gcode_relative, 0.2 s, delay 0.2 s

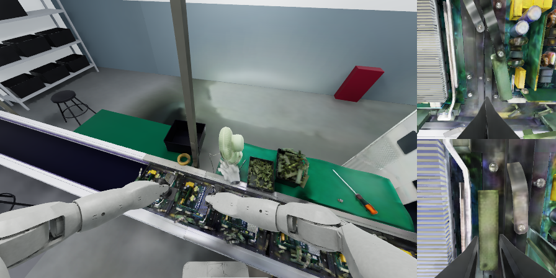R 457 16 2, 24 -8 -97, -30 -95 1, 25. L 485 282 74, 16 -5 -99, -30 -95 0, 0. Base. Camera 159 58 968, 66 0 -75, 0 -100 0

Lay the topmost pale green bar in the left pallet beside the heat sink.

T1 G91 G1 X1.1 Y-0.7 Z6.3 A0.0 B0.0 C0.0 S37.1
